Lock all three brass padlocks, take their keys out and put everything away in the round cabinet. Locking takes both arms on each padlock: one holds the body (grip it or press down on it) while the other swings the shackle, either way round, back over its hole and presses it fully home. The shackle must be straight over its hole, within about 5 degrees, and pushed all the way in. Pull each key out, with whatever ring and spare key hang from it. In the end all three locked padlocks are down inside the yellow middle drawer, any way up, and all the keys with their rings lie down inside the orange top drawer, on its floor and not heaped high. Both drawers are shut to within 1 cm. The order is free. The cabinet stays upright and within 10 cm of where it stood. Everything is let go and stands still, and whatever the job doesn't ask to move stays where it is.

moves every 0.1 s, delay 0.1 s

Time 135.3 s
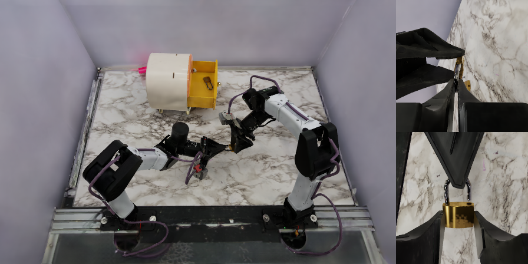C560 R532711354434566463475528593037 L526708351598517487479590461005

R502501502 L500498499
R503502502
R503502502
R503502501
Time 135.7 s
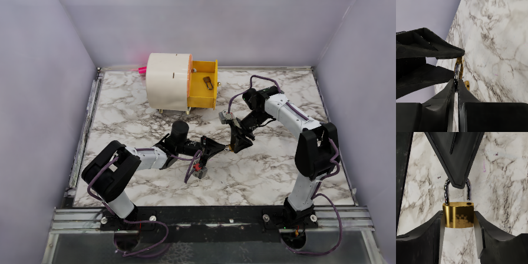C560 R532711354434565463475528593037 L526708351598517486479589459005

R503502501
R502502501
R502502501
R502501501
R502501501
R502501501
R502502501
R502502501
R501502501
R502502501
R502501501
R502501501 L505501500502501500496
R501502501 L510502501
R499500500 L514503501
R496499499500500501490 L517505503
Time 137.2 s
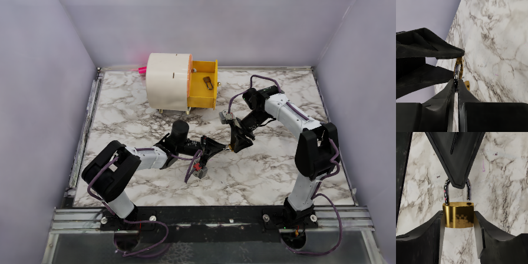C560 R533711355434566463475527593037 L526708351597517486478589459005

R490495498499500505490 L516504502506501500496
R483490497498500509490 L515502502510502500496
R479488496498500511490 L513500502513502500496
R477486496498501512490 L512500502514502501496
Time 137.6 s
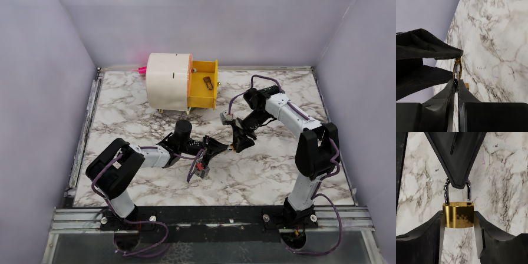C560 R535712355437568463475527593037 L528709352597518485477589461005

R476485496498501513490 L512501502508501500496
R475484496498501514490 L511501502502499499496
R473483496497501515490 L512501502496497498496
R470481495497500516490 L512501502492496497496
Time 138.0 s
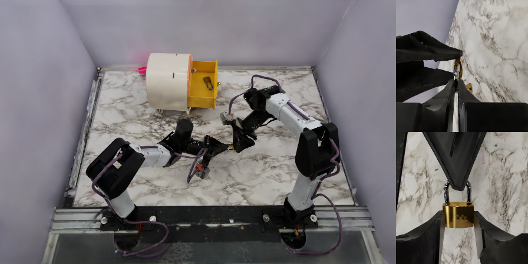C560 R535712355437568464476527593037 L529709352597519484476590464005

R461473493497500522490 L515501502497497498496
R452465491496499528490 L517502502503498499496
R449461490496499531490 L518502502505499499496
R445458490496498533490 L520502502505499499496
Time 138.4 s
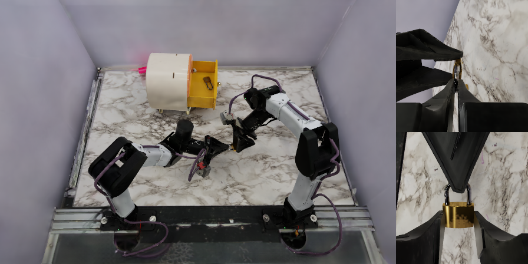C560 R535712355437569464476527593037 L529709352597518484477588459005

R456468492496499526490 L516501502505499499496
R467478494497500518490 L511500501505499499496
R477486495497500512490 L506499499505499500496
R487494496497501506490 L501497499505499500496
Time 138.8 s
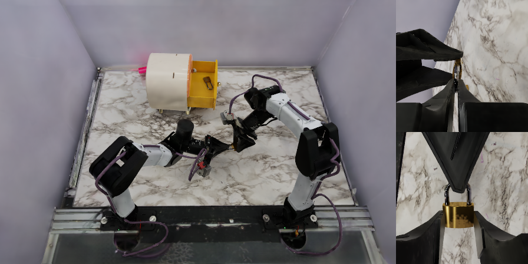C560 R535712356437569464476527593037 L530709352597518484477588459005

R490496496498501504490 L495496498505499500496
R493498496498501502490 L490494497504499500496
R492497496497501503490 L491495497504498499496
R491497496497501504490 L493495497504499499496
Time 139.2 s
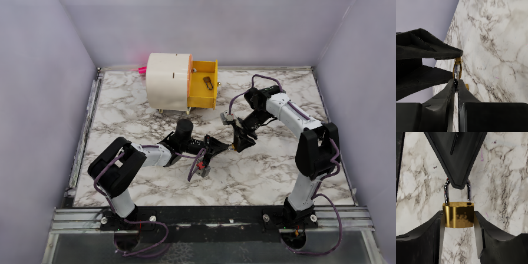C560 R535712355437569464476527593037 L529709352597518484477588460005

R491497496498501504490 L496496497504499499496
R491497497498501504490 L497497497504499499496
R491497497498501504490 L497497498504499499496
R492497497498501503490 L497497498504499499496
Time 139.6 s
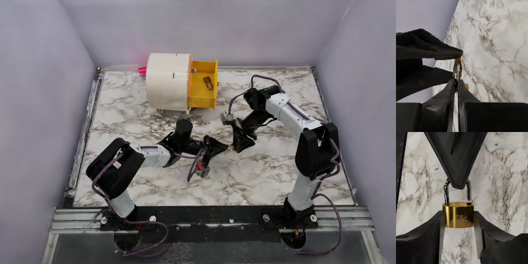C560 R535712355437569463475527593037 L528709352597518484477588460005

R493498497498501503490 L497497499504499499496
R495498498498502502490 L498497500504500499496
R496499499498502502490 L500498501503500499496
R497499500
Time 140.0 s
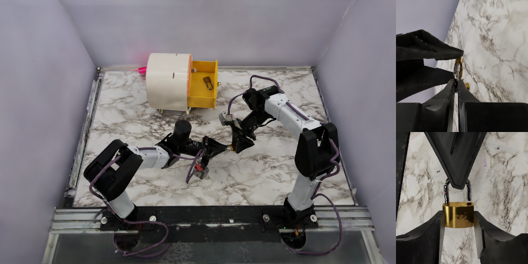C560 R534711354437568463474527593037 L527708351597519485477589461005

R497499500
R497500500
R497499500
R497499500 L501498501
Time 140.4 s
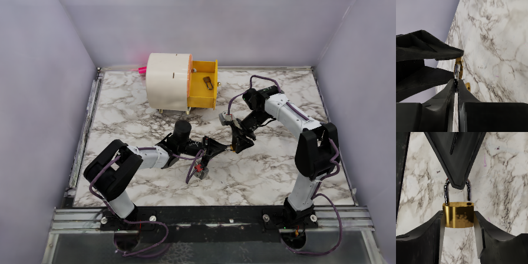C560 R534711354437568463475528593037 L527708351597519485477590462005

R498499500 L501498501
R498499500 L501498501
L501498502
L501498502
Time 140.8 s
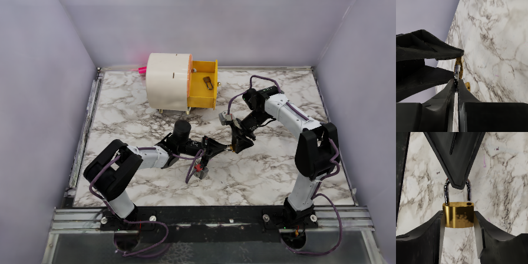C560 R534711354436567463475528593037 L527708351597519485477590462005

L501498502
L503501502
L505504502
R497498500500500502490 L508505503
R494496499500499504490 L511506503
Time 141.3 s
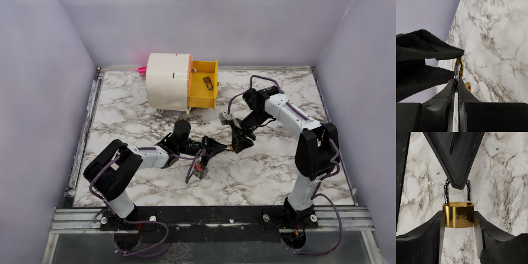C560 R534711354436567463476528593037 L527708351597518485477590463005

R488493498500499507490 L513507503
R482489497500498510490 L514507503
R476484497500498514490 L516508503
R470478496500498518490 L517507503
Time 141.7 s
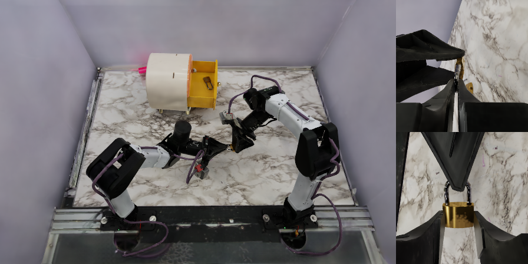C560 R534711355435567464477528593037 L528709352597517485479591464005

R465473495499497521490 L518508503
R460469493499497525490 L519508502
R455464492499496528490 L520509502497499502496
R452460491499496530490 L519509502497499502496
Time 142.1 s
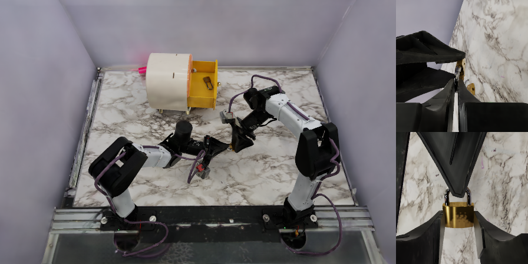C560 R533711355434566464478528593037 L529709352598516485479592465005

R452460491499495530490 L519509501497499502496
R452460490499495530490 L519509501497499502496
R452461490499495530490 L518509500497500503496
R451461490499495530490 L518509500497500503496
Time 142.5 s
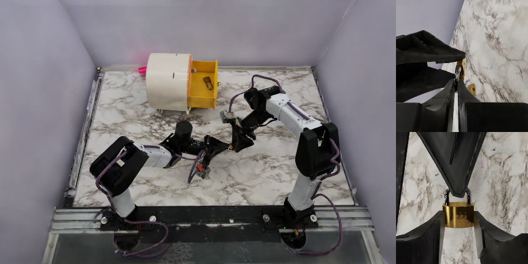C560 R534711355434566464478528593037 L529709353598516486480592465005

R451461490499495530490 L518509500497500503496
R451461490499495530490 L518509500497500503496
R451461490499495530490 L518509500497499503496
R451460490499495530490 L518509500497499503496
R449458490499495531490 L520512500497500504496
R448457489499495532490 L522514499497501506496
R447456489499494533490 L522514499498501506496
R445455488499494534490 L522514499498501506496
R445455487499494534490 L521514498498501505496
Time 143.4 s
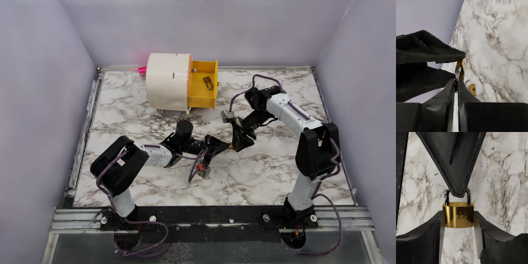C560 R534711356434566465479528593037 L530709353598516485480592466005

R444455487499494534490 L521514498498501505496
R456466489500494526490 L516513497498500505496
R468477492500495518490 L511511496498500504496
R479486493500496510490 L505508495497500503496
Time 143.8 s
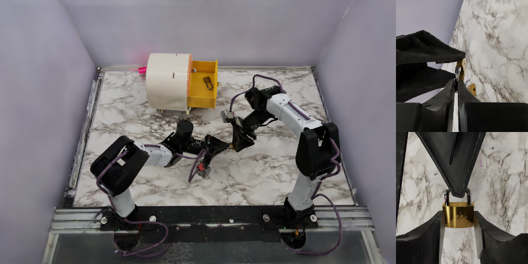C560 R534711356434566465479528594037 L530709353598517485479592466005

R491495495501496504490 L499506495497499502496
R494497495501496501490 L495504495496499502496
R498500495501496499490 L491503494496499502496
R499500496501497499490 L490502494496499502496
R500500497501497499490 L491502495496499502496
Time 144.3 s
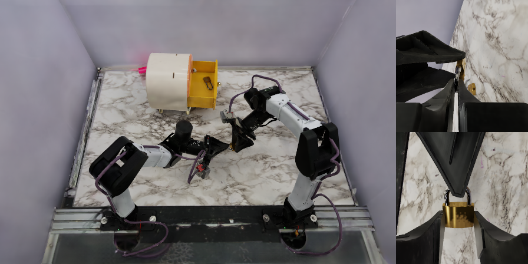C560 R533711355434566464478529593037 L529709352598516486480592466005

R502501498502497499490 L493503496496500502496
R503501498502497498490 L495504497496500503496
R503502499503497498490 L496505497496500503496
R503502499503497498490 L497505496495500503496
